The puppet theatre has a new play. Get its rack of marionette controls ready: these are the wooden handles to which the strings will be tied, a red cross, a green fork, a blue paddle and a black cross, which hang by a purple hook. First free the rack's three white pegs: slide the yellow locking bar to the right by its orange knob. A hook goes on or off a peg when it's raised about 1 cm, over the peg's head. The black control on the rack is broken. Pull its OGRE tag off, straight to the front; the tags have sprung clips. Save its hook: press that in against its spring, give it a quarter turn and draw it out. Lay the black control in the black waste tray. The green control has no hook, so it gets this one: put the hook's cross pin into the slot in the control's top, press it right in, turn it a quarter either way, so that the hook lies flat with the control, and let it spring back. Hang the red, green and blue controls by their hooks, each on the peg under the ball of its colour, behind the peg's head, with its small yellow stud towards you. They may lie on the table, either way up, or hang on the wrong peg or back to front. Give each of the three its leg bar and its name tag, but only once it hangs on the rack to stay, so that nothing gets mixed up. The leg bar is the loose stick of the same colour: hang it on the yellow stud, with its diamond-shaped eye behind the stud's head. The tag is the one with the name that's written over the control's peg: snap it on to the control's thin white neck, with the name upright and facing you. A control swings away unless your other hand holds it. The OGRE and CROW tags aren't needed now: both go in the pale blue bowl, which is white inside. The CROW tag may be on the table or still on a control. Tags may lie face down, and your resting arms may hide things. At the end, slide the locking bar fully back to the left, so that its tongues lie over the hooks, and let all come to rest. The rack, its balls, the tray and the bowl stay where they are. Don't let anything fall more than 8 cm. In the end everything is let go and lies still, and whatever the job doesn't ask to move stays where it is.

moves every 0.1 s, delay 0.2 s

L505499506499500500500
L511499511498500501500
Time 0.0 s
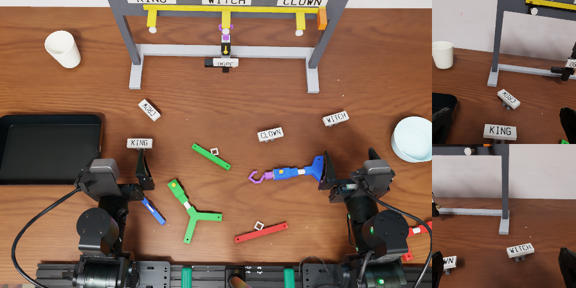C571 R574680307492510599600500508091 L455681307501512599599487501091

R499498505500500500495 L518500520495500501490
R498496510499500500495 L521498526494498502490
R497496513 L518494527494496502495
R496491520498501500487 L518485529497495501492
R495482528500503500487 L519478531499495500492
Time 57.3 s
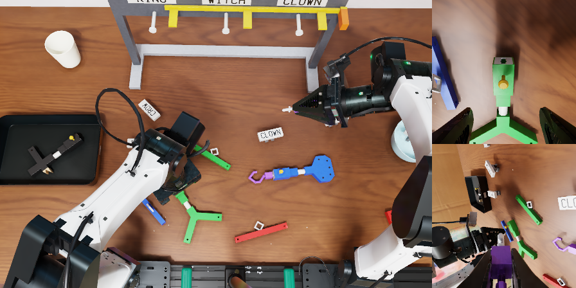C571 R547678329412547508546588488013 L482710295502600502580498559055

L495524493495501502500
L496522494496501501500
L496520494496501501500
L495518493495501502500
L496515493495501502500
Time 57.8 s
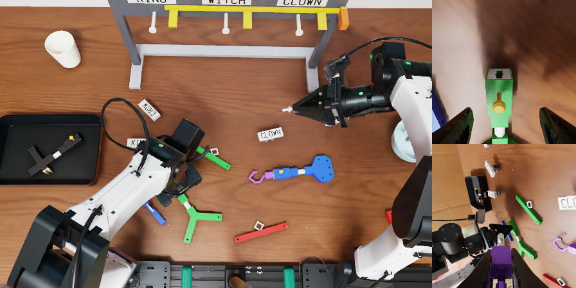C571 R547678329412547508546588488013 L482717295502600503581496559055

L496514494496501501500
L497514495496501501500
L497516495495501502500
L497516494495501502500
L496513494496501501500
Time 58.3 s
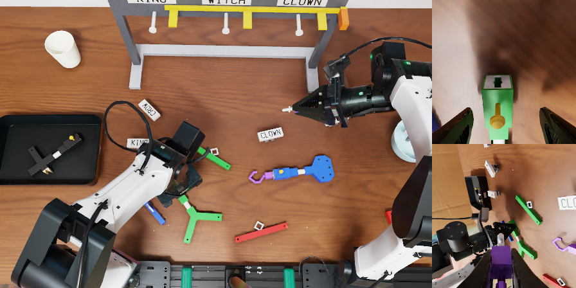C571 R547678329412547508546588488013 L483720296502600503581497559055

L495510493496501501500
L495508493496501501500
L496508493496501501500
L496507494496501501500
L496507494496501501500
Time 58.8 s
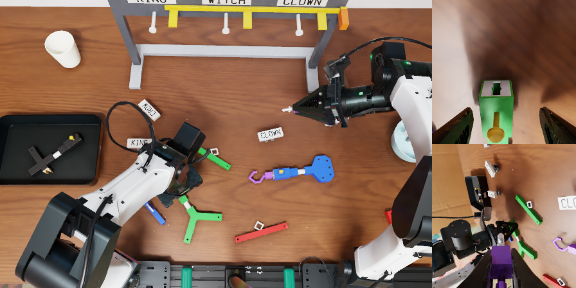C571 R547678329412547508546588488013 L482722296502600503581497559055

L497506495496500501500
L498504496
L499502497
L499501498
hold
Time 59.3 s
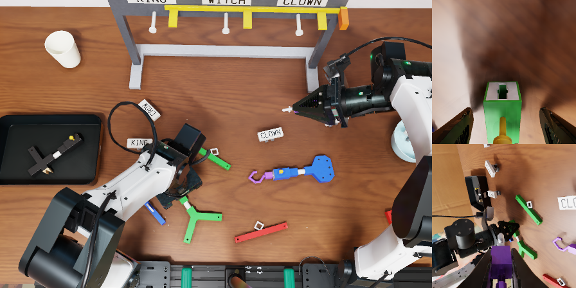C571 R547678329412547508546588488013 L482723294501600500582499558055

hold
hold
hold
L500500500500500500460
L500500500501500500460
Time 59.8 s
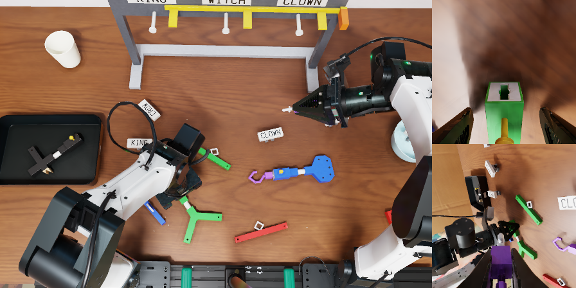C571 R547678329412547508546588488013 L482723294501600499581500558055

L500500500501500500474
L500500500500500500486
L500500500500500500486
L500500500500500500486
hold
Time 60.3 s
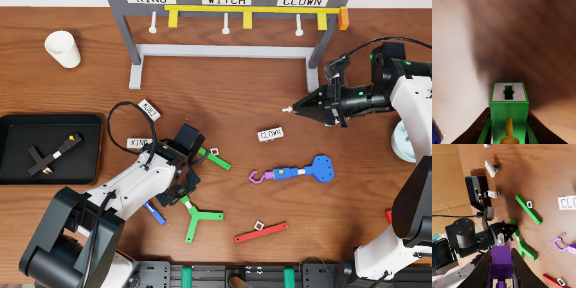C571 R547678329412547508546588488013 L482723294501600499581500558023

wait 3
L500494500
L500489500
L502476503502501501490
L506462510506502501490
L515453523513506503490
L519452531518509506490
L520457532520512510490
L518460532521512513490
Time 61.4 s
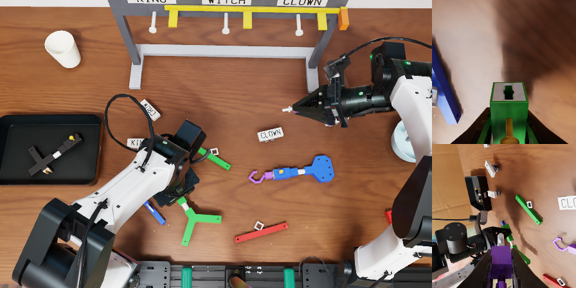C571 R547678329412547508546588488013 L482714293495600499584504554023

L517462533522512515490
L517464533522512516490
L516466533522512517490
L516465533522512517490
L516464533523513517490
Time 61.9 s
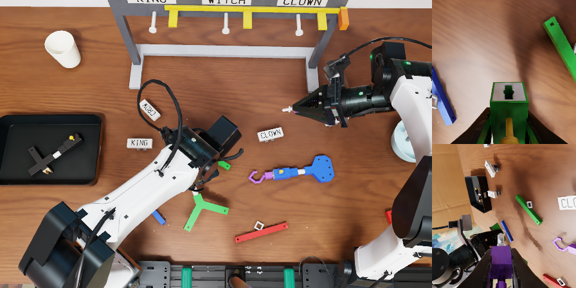C571 R547678329412547508546588488013 L489703302480596521592511539023

L516464532523514517490
L517464532523515518490
L517463531522515518490
L518463531522515518490
L519462531522515518490
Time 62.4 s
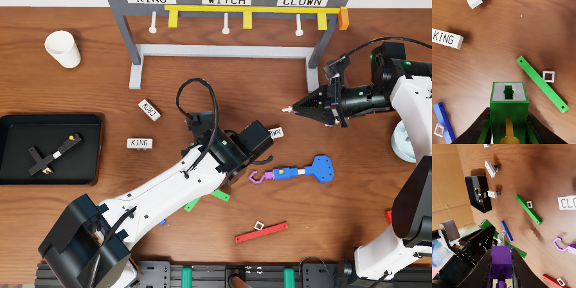C571 R547678329412547508546588488013 L495694311468583545594523526023

L519462530522516519490
L521462530523516518490
L521462528523516519490
L520462527522515520490
L519463525521515522490
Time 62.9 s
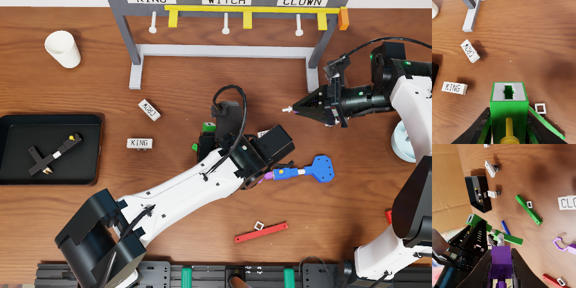C571 R547678329412547508546588488013 L502686321465564568592536514023

L517465523520515523490
R500494503502499499490 L514470519519514526490
R500488506503499499490 L510474515517514529490
R499475514508498498490 L508474512516512529490
R498464521512498497490 L506474510513511530490
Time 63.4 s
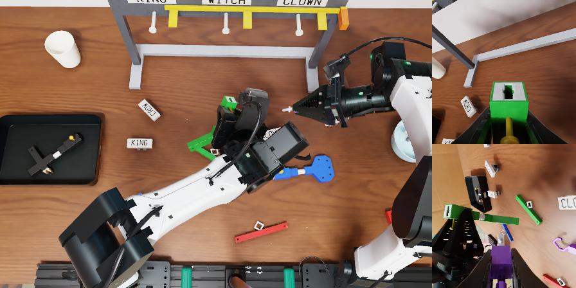C571 R547677329412547508546588488013 L511678333473537589589545508023

R498469520511498497490 L502477505509508528490
R498470519510498497490 L502480505508507527490
R498470521509498496490 L504482507509507524490
R498471523510498496490 L505486507507506523490
R495479523509498496490 L508494511507507527490
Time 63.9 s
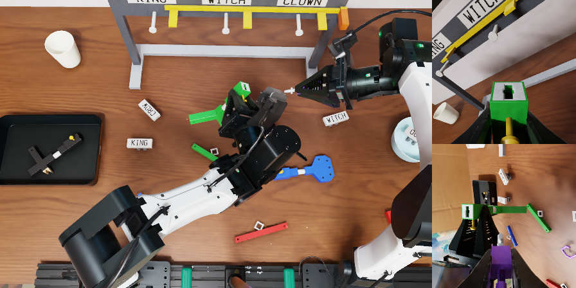C571 R546662335413547513548588501013 L517669337482512598581559508023

R493486521506498496490 L512497515508509526490
R494494516503499497490 L511500512504508524490
R493503512 L514501512504508524490
R492508510 L516495511507509518490
R491510510 L516496512507509517490
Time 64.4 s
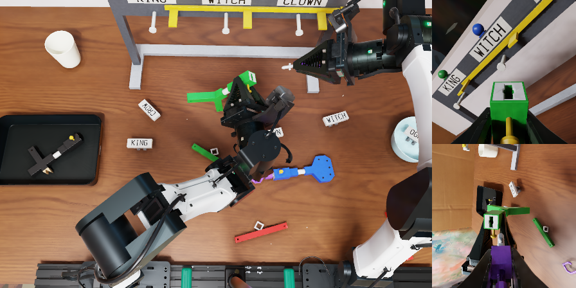C571 R543653340414548516550586512013 L519666342487497599567574511023

R494511508497501498490 L513498509504508514490
R497512506496501498490 L512497507504507512490
R498513506497501498490 L512494507506507509490
R498513506497501498490 L512496507506507508490
R498513506497501498490 L513497508505507509490
